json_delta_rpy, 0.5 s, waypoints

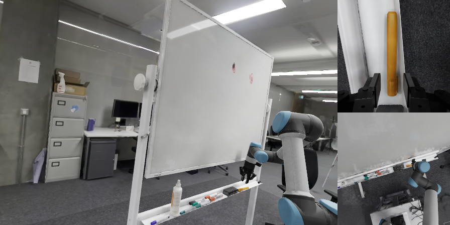R 556 -311 74, 14 -1 -99, -99 8 -14, 27. Camera -117 1057 576, 78 -62 -5, -61 -78 14

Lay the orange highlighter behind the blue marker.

{"arm": {"position": {"x": 19.8, "y": -1.7, "z": -62.3}, "rotation": {"roll": 0.0, "pitch": 1.7, "yaw": -0.6}}}
